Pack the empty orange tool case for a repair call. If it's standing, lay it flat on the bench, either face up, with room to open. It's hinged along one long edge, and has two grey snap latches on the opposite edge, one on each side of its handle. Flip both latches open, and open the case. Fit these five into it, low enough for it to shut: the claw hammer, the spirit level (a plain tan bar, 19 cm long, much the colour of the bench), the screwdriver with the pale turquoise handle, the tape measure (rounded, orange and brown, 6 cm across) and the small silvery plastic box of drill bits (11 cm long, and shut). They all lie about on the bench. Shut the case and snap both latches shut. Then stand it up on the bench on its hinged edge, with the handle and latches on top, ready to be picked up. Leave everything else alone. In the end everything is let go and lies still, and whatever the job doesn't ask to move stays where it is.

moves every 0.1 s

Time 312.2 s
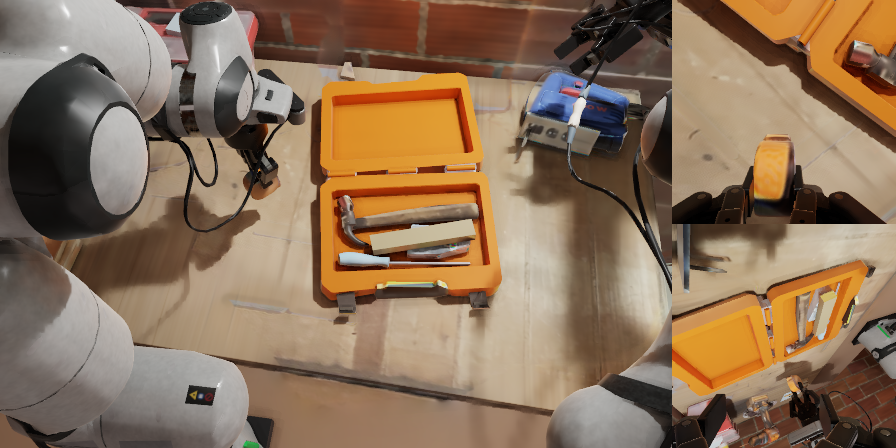C559 R584669427423558473501459409079e601615337 L453702399502600498558497419032e438565305

L545487497501516502490
L545486499502515502490
L545486501502515502490
L546486502501515502490
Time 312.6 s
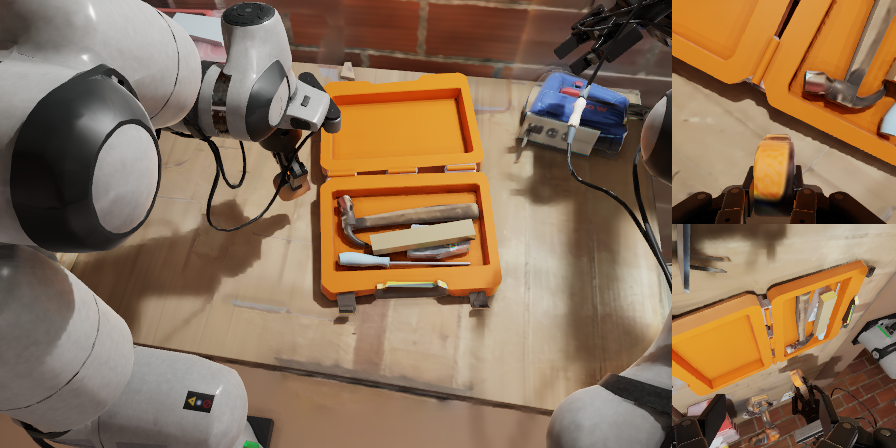C559 R584669427423558473501459409079e601615337 L468701397502600499545498411032e441565305

L546487503501515502490
L546489504501515502490
L547491504500516502490
L547494505499515502490
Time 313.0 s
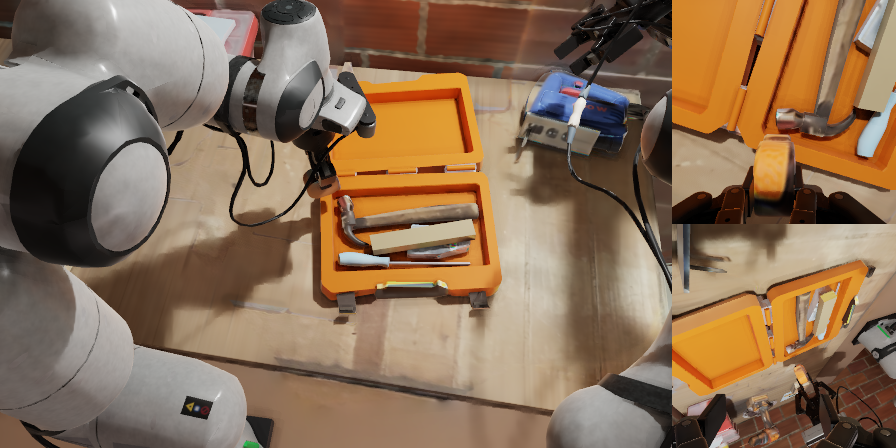C559 R584669427423558473501459409079e601615337 L482699396502600500532500405032e443565305

L547495506499515503490
L544497507499514503490
L538497508499512503490
L532497508499510503490
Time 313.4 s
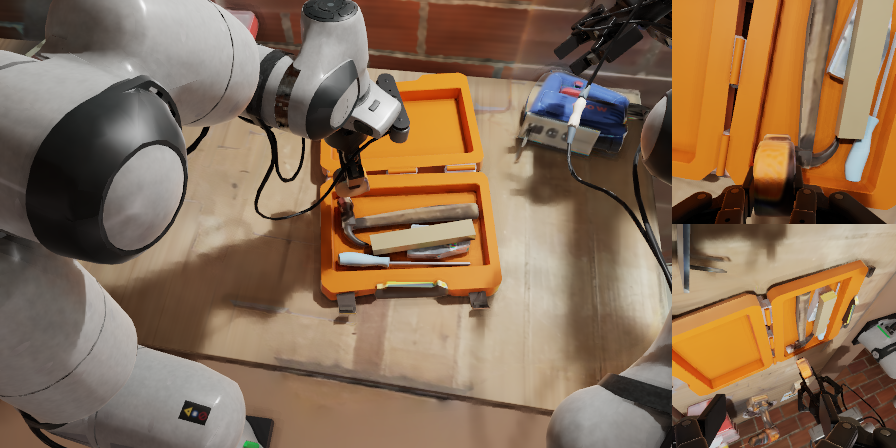C559 R584669427423558473501459409079e601615337 L495699395502600500519500402032e446566307

L523497508499508503490
L518499508500507503490
L515501508500506503490
L513502508500505503490
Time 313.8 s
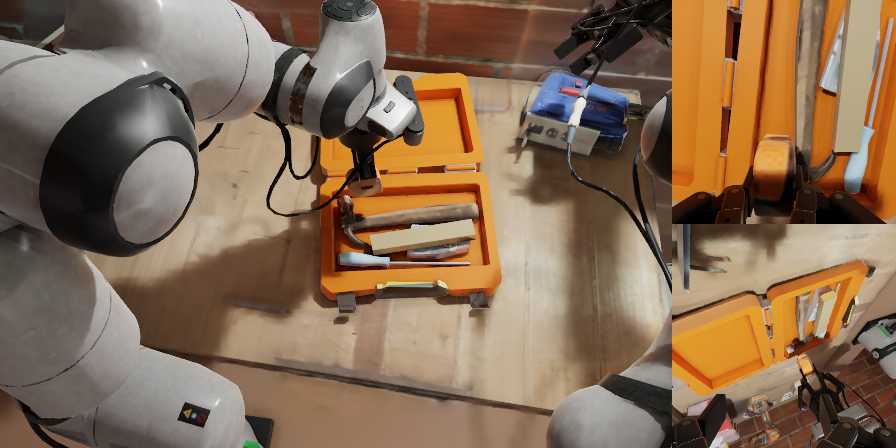C559 R584669427423558473501459409079e601615337 L500699395502600499513499401032e447567310

L513502508500504503490
L513502509500504503490
L513502509500504503490
L513502509500504503490
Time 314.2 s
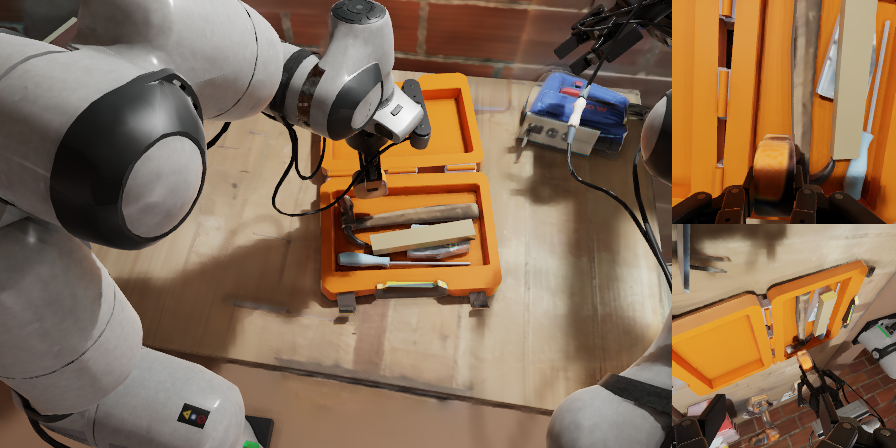C559 R584669427423558473501459409079e601615337 L502701395502600499510499401032e448568311

L511501509501503503490
L508499509501503502490
L506498509
L504497510
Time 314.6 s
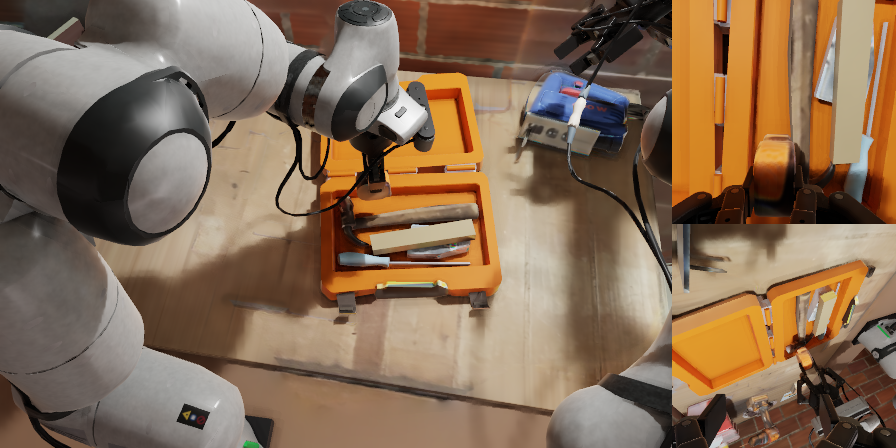C559 R584669427423558473501459409079e601615337 L504702395502600499509498400032e449568312

L504497510
L504497509
L504497508
L503499505
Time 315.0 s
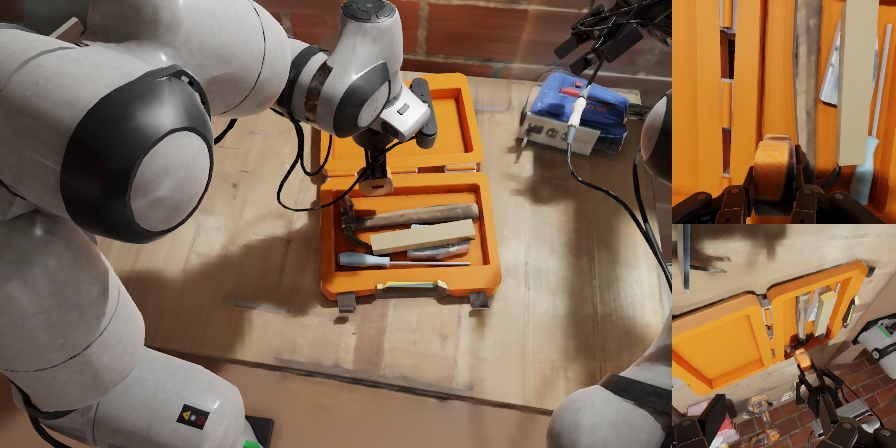C559 R584669427423558473501459409079e601615337 L505701397501600500507500400032e449569313

L500500502
hold
L498500499
L498499499
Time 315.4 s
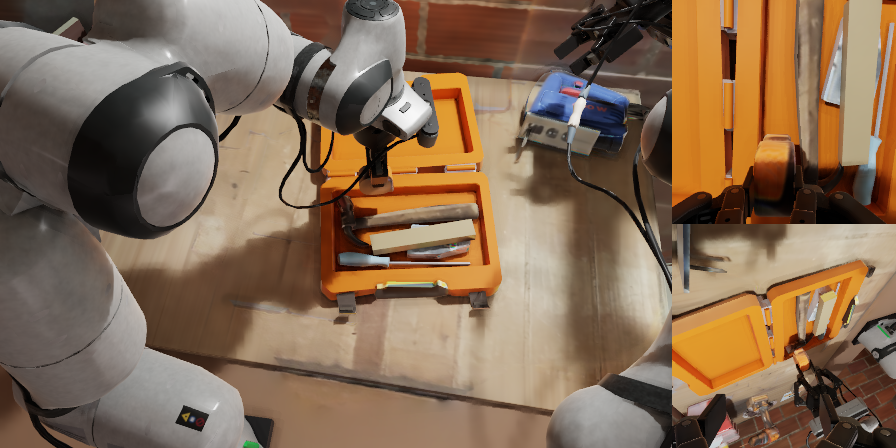C559 R584669427423558473501459409079e601615337 L505701397500600499506499400032e450569314

hold
hold
hold
hold
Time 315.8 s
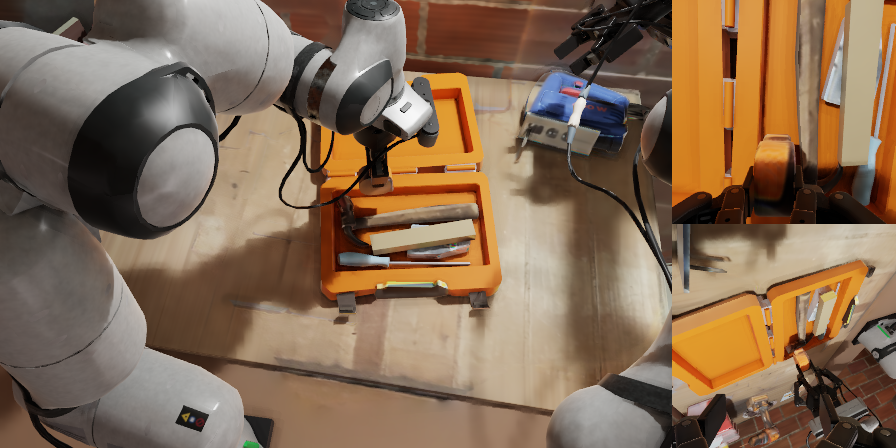C559 R584669427423558473501459409079e601615337 L505701397500600499507499400032e450569314

hold
L500507500
L501514501
L501524501
L502533501
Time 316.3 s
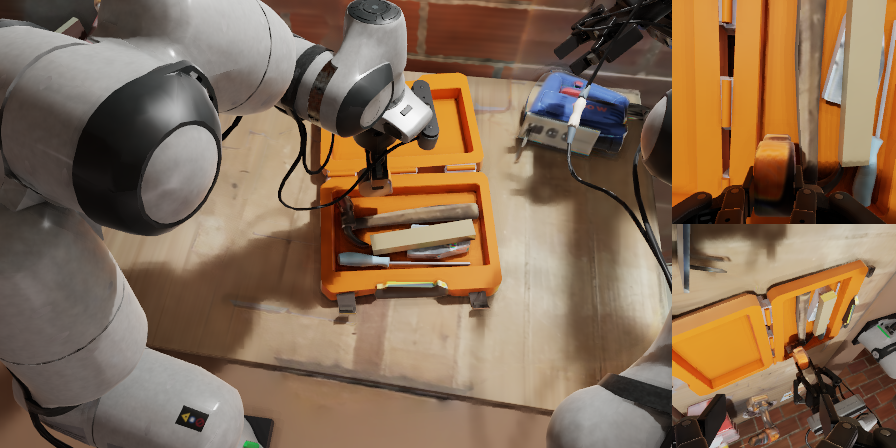C559 R584669427423558473501459409079e601615337 L504703397499600499507499400032e451570316

L502537501
L502537501
L501531500
L501524500
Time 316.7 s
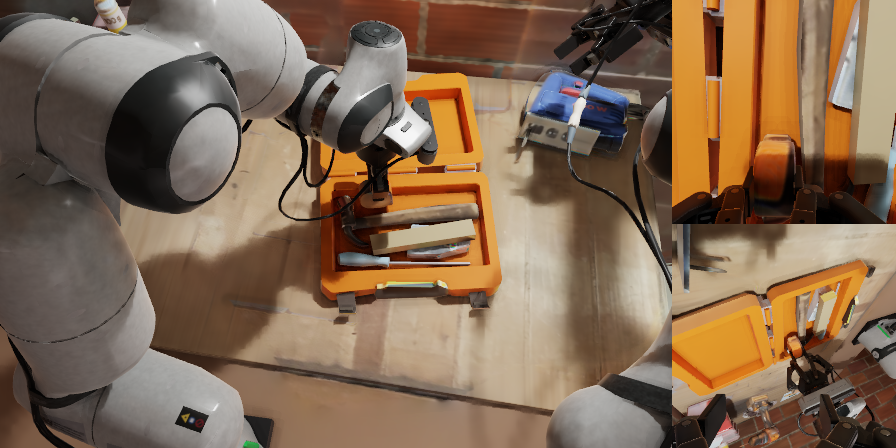C559 R584669427423558473501459409079e601615337 L505713397499600498507498400032e453573321

L501515500
L501509501
L501505501
L501503501
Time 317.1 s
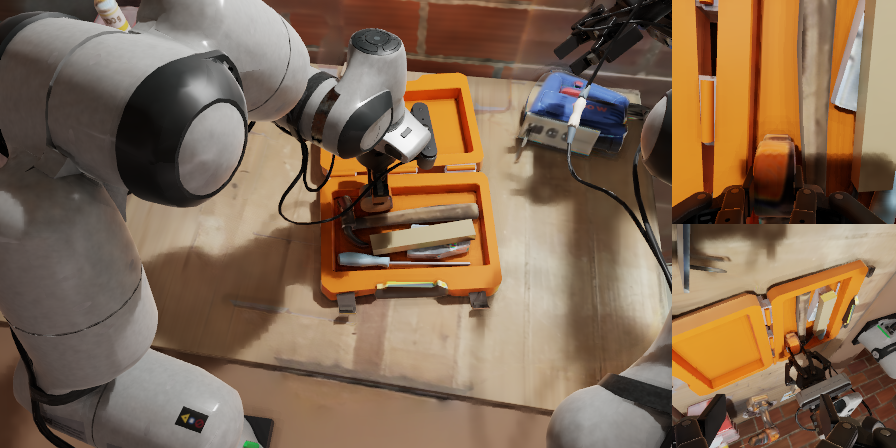C559 R584669427423558473501459409079e601615337 L505715397499600498507498400032e453574323

L501503501501499499514
L501503501501499499511
L500504500501499499511
L500504499501500500506
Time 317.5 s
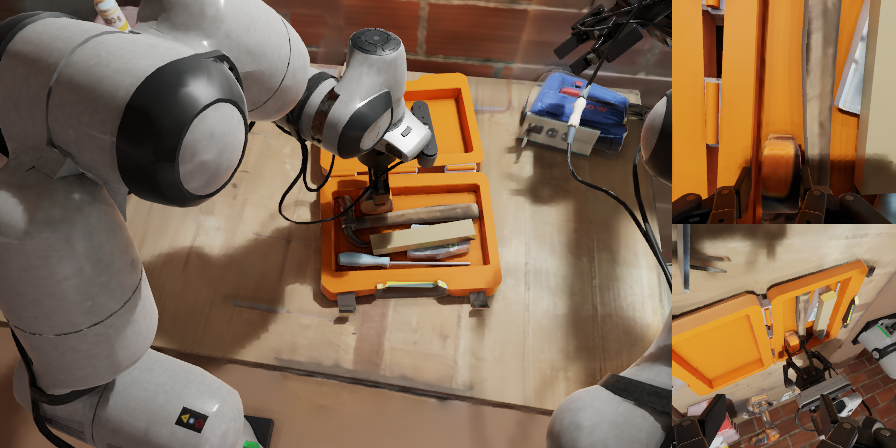C559 R584669427423558473501459409079e601615337 L505715398500600500508500400044e453574323

L499504498
L499504497
L499502498
hold
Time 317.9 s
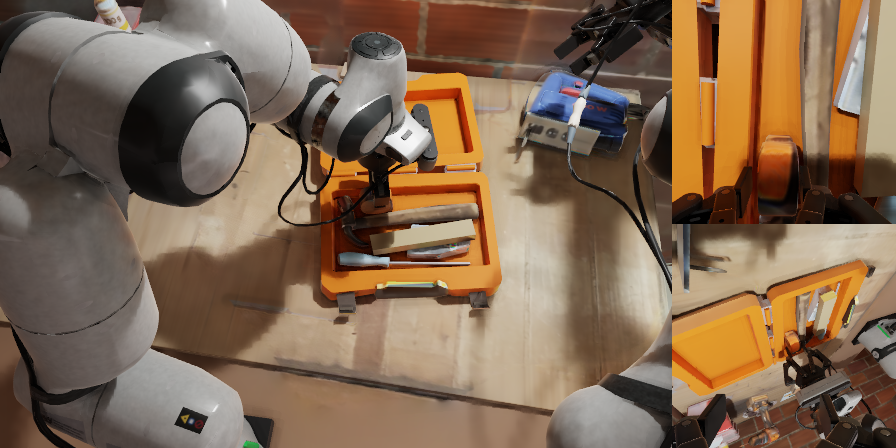C559 R584669427423558473501459409079e601615337 L505716398500600500508500400043e453574323

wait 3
L500488500
L500477500
L499463502
L497449504
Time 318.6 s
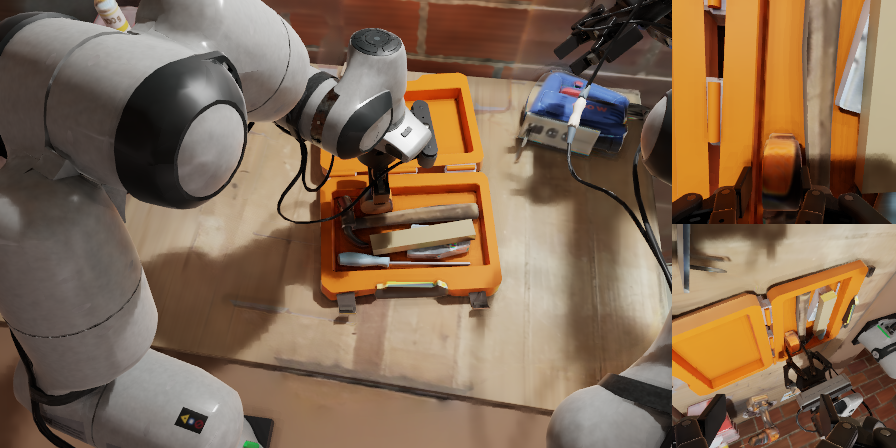C559 R584669427423558473501459409079e601615337 L505713399499600500508501400043e453573321

L496442505499499500500
L494450510498491499509
L491463514497483499509
L487480521497477499509
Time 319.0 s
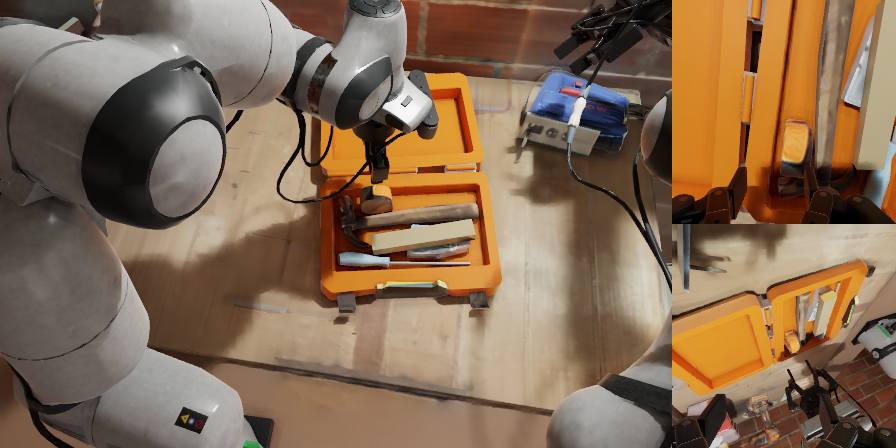C559 R584669427423558473501459409079e601615337 L504702402498600502514502401052e451570316

L486492527496473499500
L487498531496472499500
L489502534495472499500
L492505536495472498500
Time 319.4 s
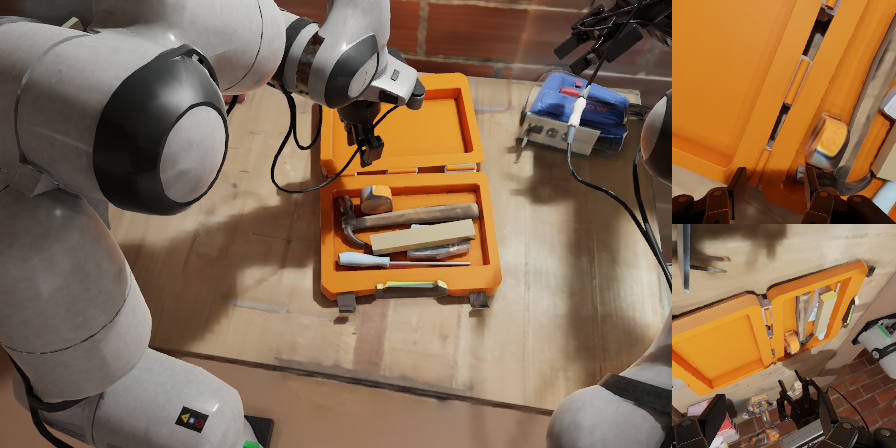C559 R584669427423558473501459409079e601615337 L497700411497600501544503410052e450572319

L493506538495472498500
L493506538495472498500
L493505538495472498500
L493504538495472498500
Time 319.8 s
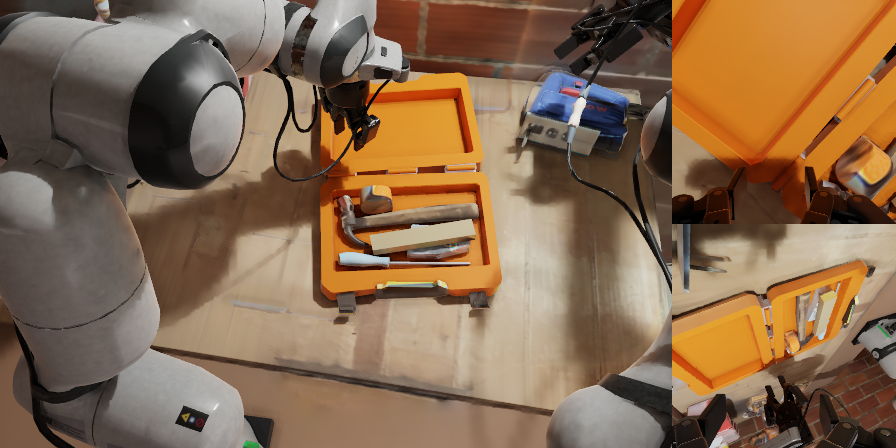C559 R584669427423558473501459409079e601615337 L492701421496600499567502426052e451576327

L493503538496472498500
L493503538496472497500
L493504538496472497500
L493504537495472497500
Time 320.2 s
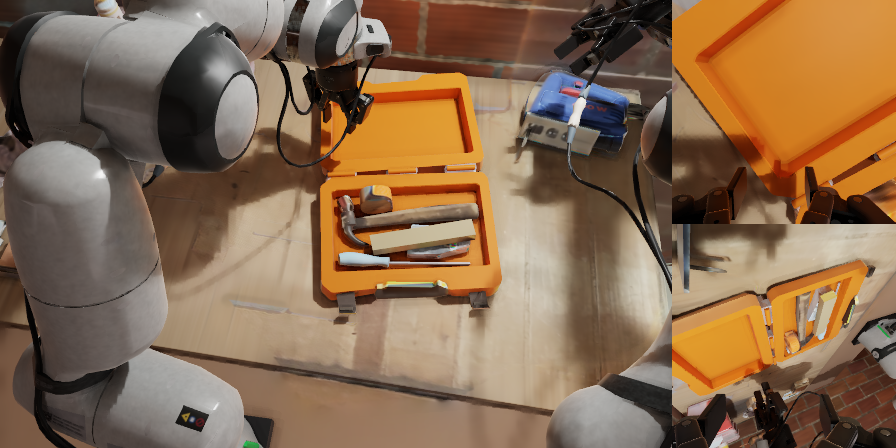C559 R584669427423558473501459409079e601615337 L487703432496600498586502448052e452580333

L493504538495472497500
L494504538496472497500
L494504539496472497500
L495506537496472497500
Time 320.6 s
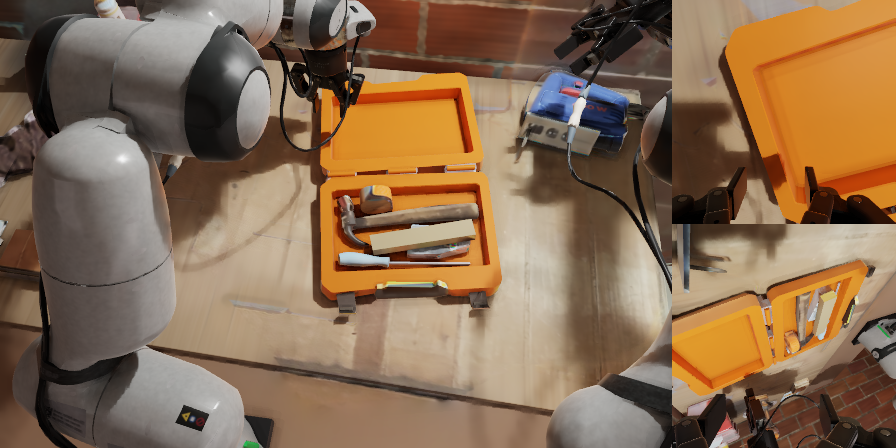C559 R584669427423558473501459409079e601615337 L483704441496600496596503471052e453585339

L496507536496472497500
L498514531496477497500
L500521527496482496500
L504529519496489496500
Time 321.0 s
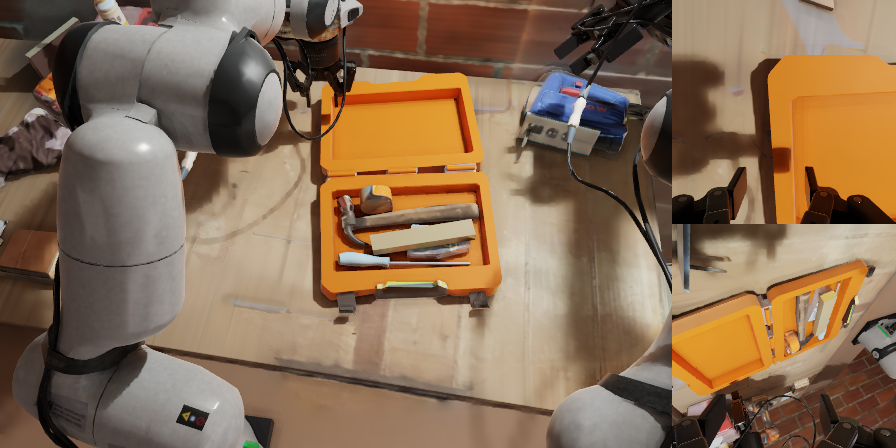C559 R584669427423558473501459409079e601615337 L478708450496600495600503497052e454593346

L506534512497494496500
L508535507497497496500
L509534506498498495500
L509528505498499495500
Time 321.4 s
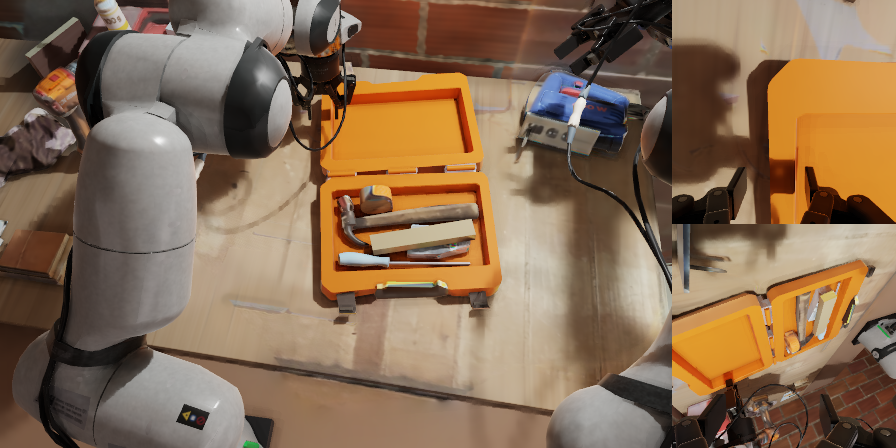C559 R584669427423558473501459409079e601615337 L478719451496600493600504500052e456599351

L509523505499499495500
L509513505499499495500
L509505505499499495500
L509500505499499495500
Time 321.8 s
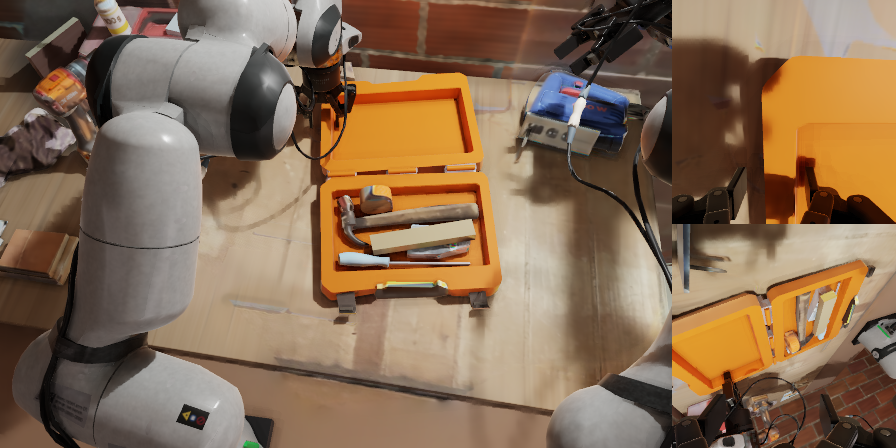C559 R584669427423558473501459409079e601615337 L478725451496600493600504500052e456602352

L509497505499499495500
L509498504499499495460
L509498504499499495460
L507499503498500496460
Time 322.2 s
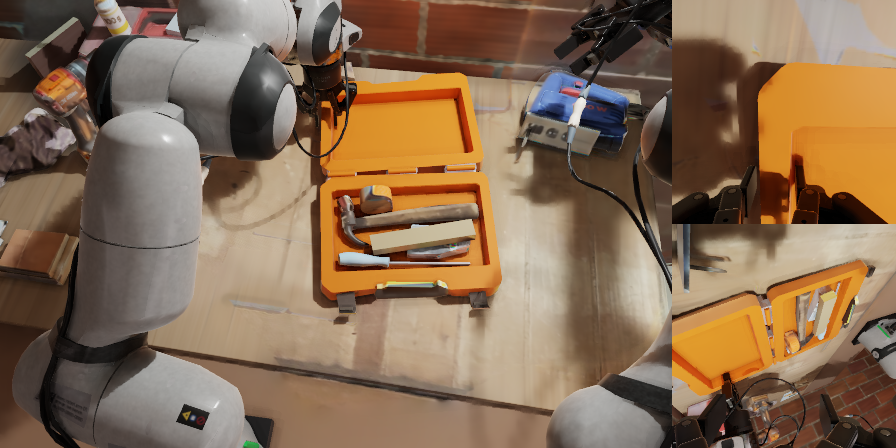C559 R584669427423558473501459409079e601615337 L479724452498600494600502502029e456602352

L504500502498500497464
L502501500498501498477
L502501501499501498477
L502501501500502499477
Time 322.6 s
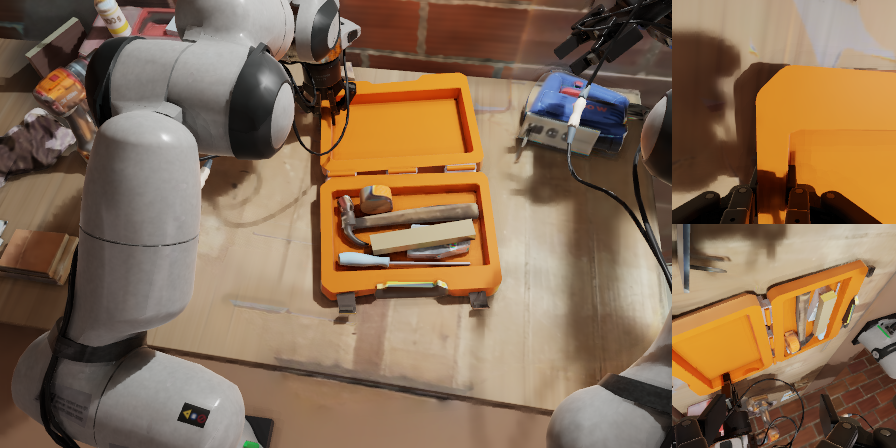C559 R584669427423558473501459409079e601615337 L480724452500600492600500502023e455603353

L502501501
L502501501
L502501501
L502501501
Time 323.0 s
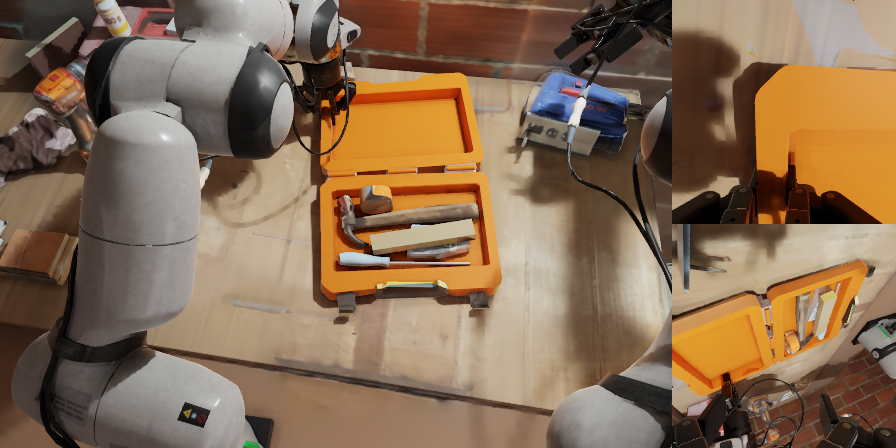C559 R584669427423558473501459409079e601615337 L480724452500600492600500502023e455603353

L502489501504501500490
L502478501508500500490
L501465497513500500490
L500452493516499500490
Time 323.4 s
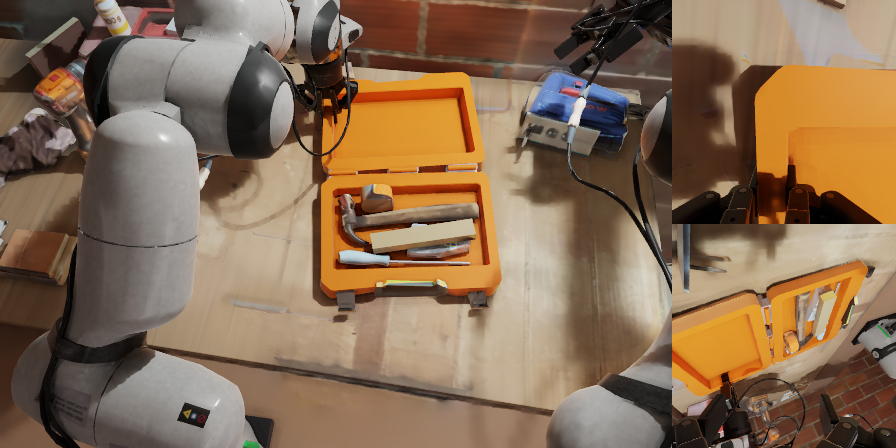C559 R584669427423558473501459409079e601615337 L481723454501600495600499500023e455602353

L497442484518498501490
L493435475518498502490
L489435466517497503490
L488436459516496503490
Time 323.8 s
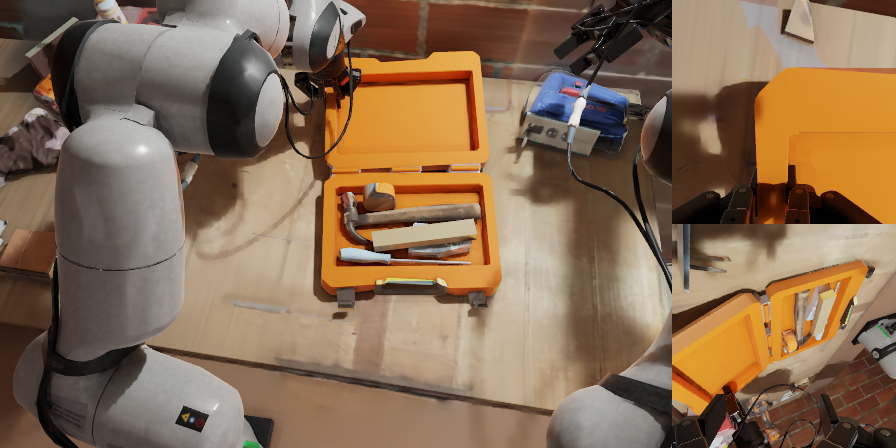C559 R584669427423558473501459409079e601615337 L483711454503599515600497498023e455589343

R486498506502501499500 L487439452515496503490
R473497512504502499500 L486442446514496502490
R462495516505502499500 L487447445514496502490
R454493516506502498500 L487453444513496501490
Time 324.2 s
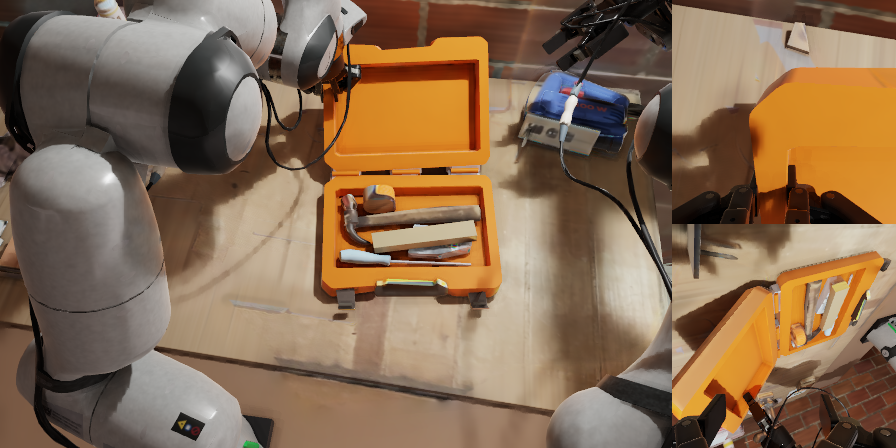C559 R578669432423559477499462407079e598613337 L483699447501596529600499498023e453578330

R451491515506503498500 L488458444512497500490
R454490513506503498500 L489463446511497500490
R460495505504503499500 L489469448509497500490
R465501500503502499500 L490473450508497499490
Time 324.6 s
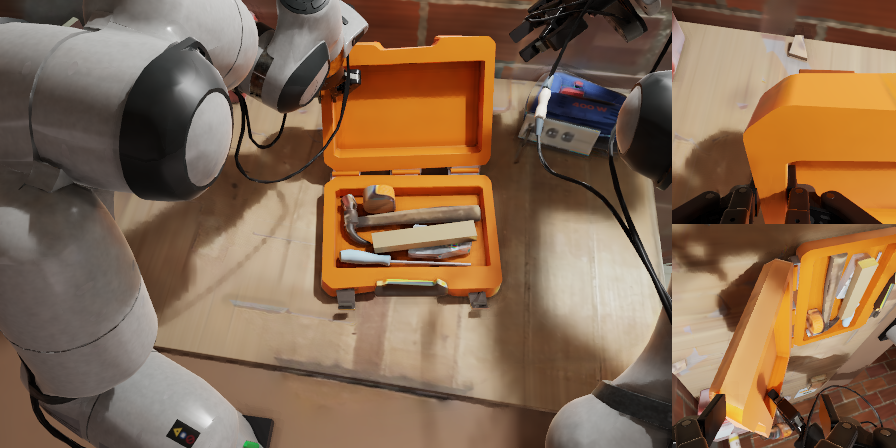C559 R564668437423562482497468405079e592608336 L483691439500592540600501498023e449571320

R470509494 L490479458505497499490
R474513492 L491484465502497498490
R481511491 L491488472501497499490
R483509491 L491490476500497499490
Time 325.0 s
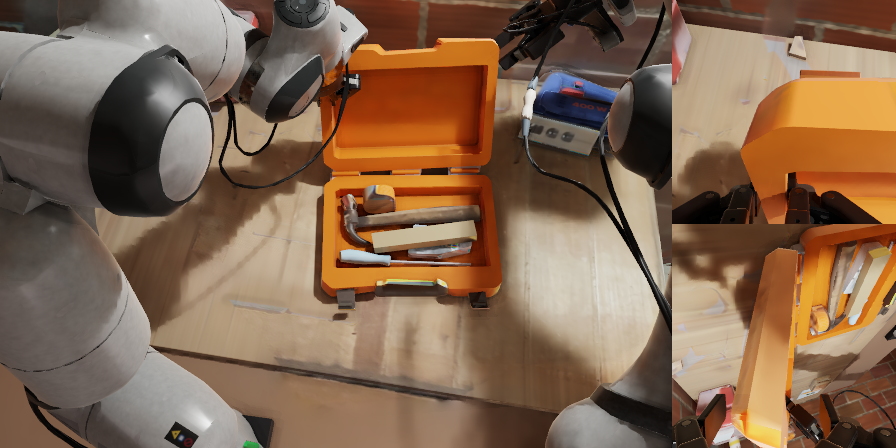C559 R557672437423562482496468405079e588604335 L483689435500590543600500499023e447569315

R486506492 L491491478500497499490
R487505492 L491491478500497499490
R487504493 L491492479500497499490
R488502493 L491493481
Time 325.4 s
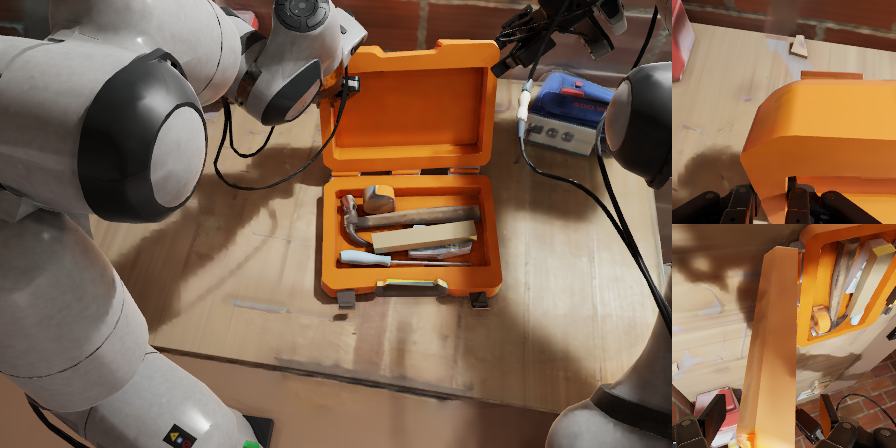C559 R554675436423561482496468405079e587603335 L482688432500590543600500500023e446568313

R488502494 L492494485
R489502494 L494496491
R489502494 L495497496
R491501495 L496498500
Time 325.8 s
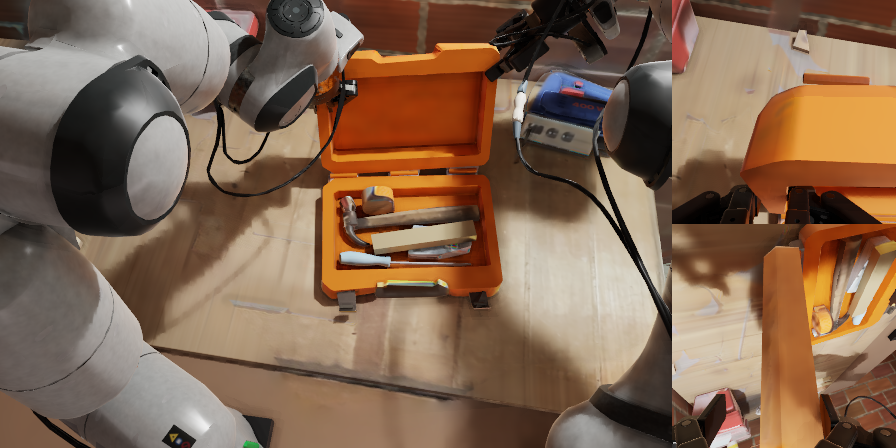C559 R552677435423561482496468405079e586602334 L481687428501590543600499501023e444567310

R493499495 L496499502
R495498496 L497499503
R496497496 L497499503
R496497496 L497499503
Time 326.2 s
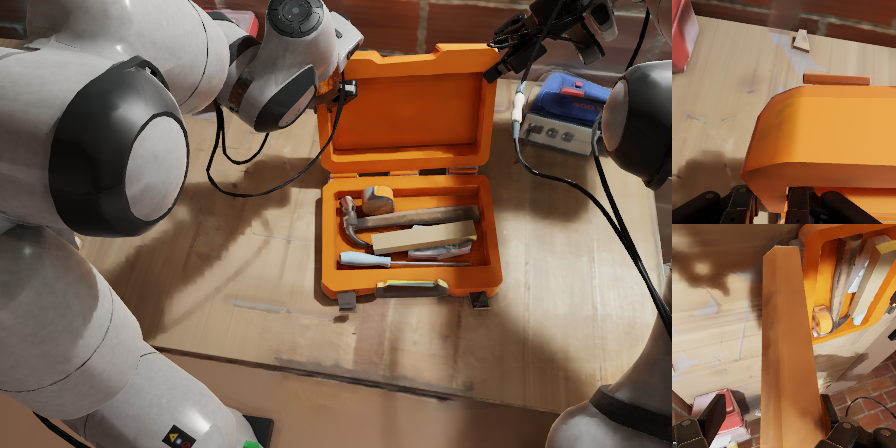C559 R552677435423561482496468405079e586602334 L481687428501590543600499501023e444567310

R496497496 L497499503
R496497496 L497499503
R497497497 L497499503
R498498498 L498499504
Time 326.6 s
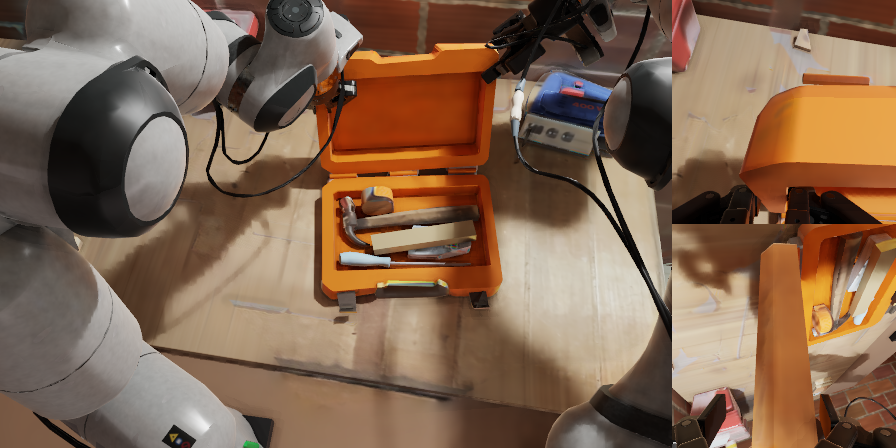C559 R551676434423562483496469405079e585600333 L481687428500590543600499501023e444567309

L498499504
L498499504
R501502501 L498499504
R501502502 L498499504
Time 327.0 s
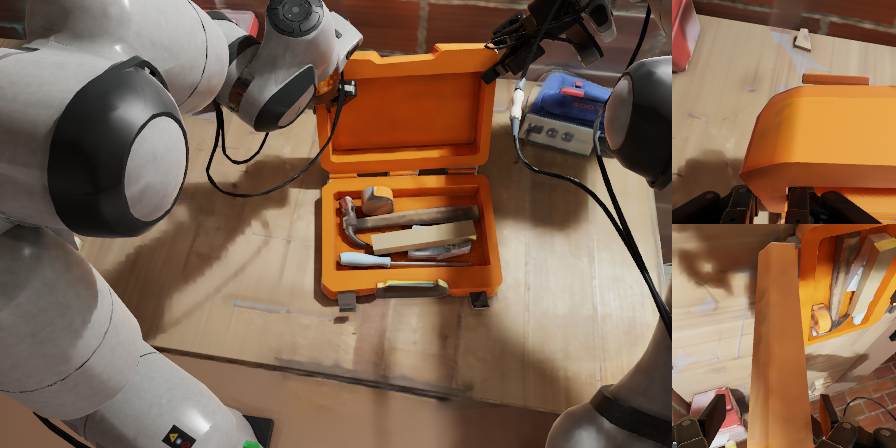C559 R550676433423562483496469405079e585599332 L481687428500590543600499501023e444567309

R501501502 L498499504
R501501502 L498499504
R501501502500500500482 L498499504
R501501502500500500482 L498499504
R501501502500500500483 L498499504
